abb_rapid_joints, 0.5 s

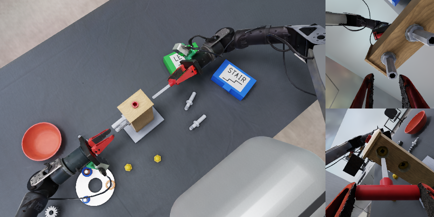R joints 11 132 -98 -90 55 115, 436 -167 170, 0 100 -1, 56 -1 -83, 63. L joints -10 137 -94 90 -47 83, 430 108 173, 1 -100 0, 77 0 -64, 32. Camera 222 61 919, 21 -17 -96, -63 -77 0
T_ROB_R: MoveAbsJ [11.0,132.4,-98.1,-90.4,54.9,115.3], vmax, fine, tool0;
T_ROB_R: g_MoveTo 63.4;
T_ROB_L: MoveAbsJ [-10.4,136.6,-94.1,89.9,-47.3,82.6], vmax, fine, tool0;
T_ROB_L: g_MoveTo 31.9;

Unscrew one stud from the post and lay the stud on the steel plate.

T_ROB_R: MoveAbsJ [11.3,132.9,-97.5,-90.3,54.4,115.3], vmax, fine, tool0;
T_ROB_R: g_MoveTo 48.3;
T_ROB_L: MoveAbsJ [-11.0,137.7,-94.6,89.9,-45.8,86.4], vmax, fine, tool0;
T_ROB_L: g_MoveTo 32.4;
